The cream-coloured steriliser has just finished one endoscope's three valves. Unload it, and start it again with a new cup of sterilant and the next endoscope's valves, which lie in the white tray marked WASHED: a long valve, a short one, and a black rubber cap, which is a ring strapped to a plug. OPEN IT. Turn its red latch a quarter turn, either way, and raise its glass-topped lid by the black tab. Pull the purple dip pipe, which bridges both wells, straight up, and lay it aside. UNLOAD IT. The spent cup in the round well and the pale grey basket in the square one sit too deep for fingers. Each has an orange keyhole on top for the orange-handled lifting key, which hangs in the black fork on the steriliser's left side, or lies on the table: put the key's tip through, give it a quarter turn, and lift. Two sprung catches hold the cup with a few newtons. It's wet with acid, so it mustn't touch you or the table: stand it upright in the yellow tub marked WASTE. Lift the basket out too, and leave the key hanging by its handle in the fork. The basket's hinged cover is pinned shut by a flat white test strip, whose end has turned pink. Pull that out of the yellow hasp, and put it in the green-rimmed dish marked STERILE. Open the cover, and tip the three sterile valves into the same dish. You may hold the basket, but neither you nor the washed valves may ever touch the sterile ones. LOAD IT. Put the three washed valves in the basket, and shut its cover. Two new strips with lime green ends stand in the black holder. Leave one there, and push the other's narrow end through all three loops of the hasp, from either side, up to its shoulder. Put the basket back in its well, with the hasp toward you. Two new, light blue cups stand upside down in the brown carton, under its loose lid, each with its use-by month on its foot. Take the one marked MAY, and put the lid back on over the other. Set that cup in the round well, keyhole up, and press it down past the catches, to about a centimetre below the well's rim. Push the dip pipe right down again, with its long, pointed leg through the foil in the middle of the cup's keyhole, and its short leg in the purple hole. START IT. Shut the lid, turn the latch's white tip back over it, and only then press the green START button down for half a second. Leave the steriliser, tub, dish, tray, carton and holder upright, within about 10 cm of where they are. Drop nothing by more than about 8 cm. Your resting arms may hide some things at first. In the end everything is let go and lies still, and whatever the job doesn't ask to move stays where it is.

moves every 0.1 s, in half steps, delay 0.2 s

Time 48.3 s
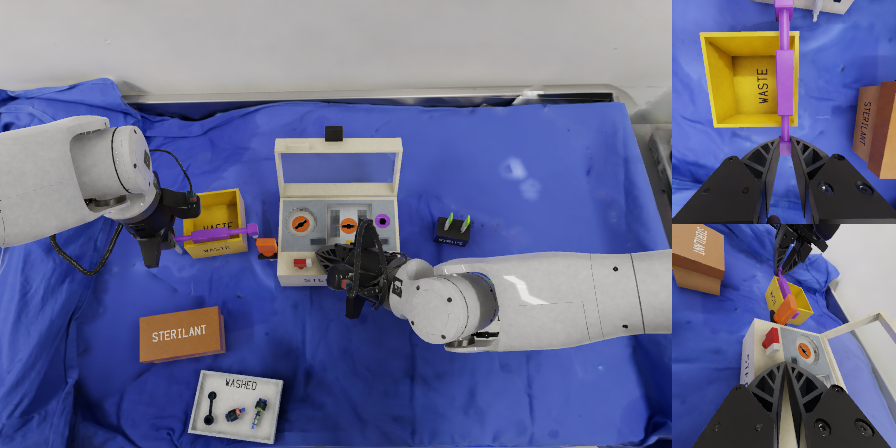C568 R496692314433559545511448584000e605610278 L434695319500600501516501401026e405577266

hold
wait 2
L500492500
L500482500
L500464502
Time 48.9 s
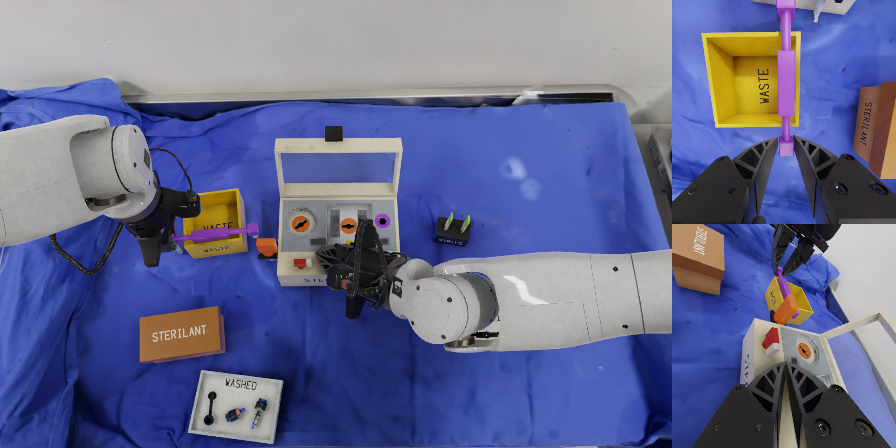C568 R496692314433559545511448584000e605610278 L434695319500600501516501401028e405576265

L500454500
L508454501
L516458500
L514476499
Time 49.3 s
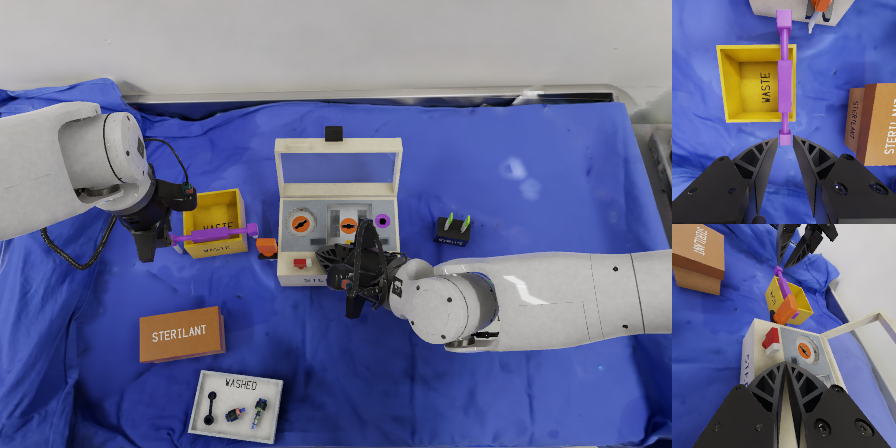C568 R496692314433559545511448584000e605610278 L434687319500600501515501401028e405573264

L508490503
hold
hold
hold
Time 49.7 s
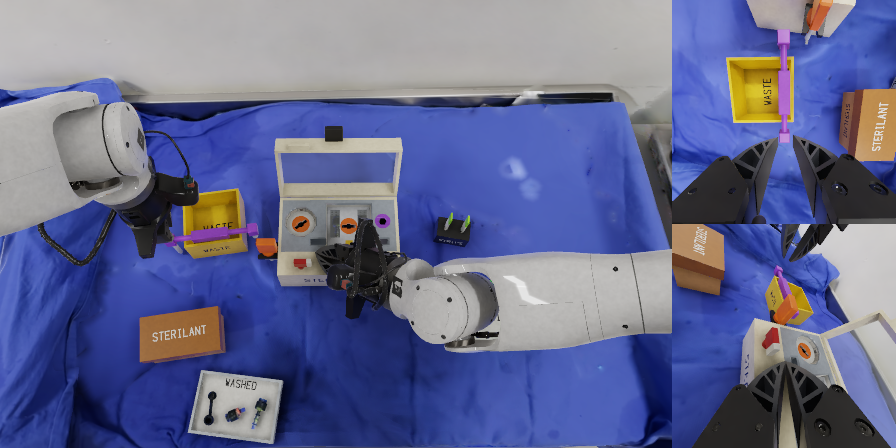C568 R496692314433559545511448584000e605610278 L436684319500600501516501401028e406570264

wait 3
L518494504502502498500e506496505
L566484508502506498500e530480523
L618476509502512498500e564466546
L649474498502518500500e589456557
L649480480500518504500e597458554
L624490468498516504500e590468541
